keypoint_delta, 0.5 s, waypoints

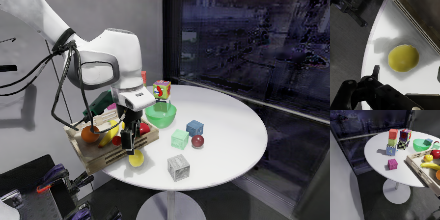R -106 373 439, 0 100 0, 7 0 100, 85. Camera 459, 0 48 88, 100 1 0

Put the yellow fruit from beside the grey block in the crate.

R500560500499501510500500493
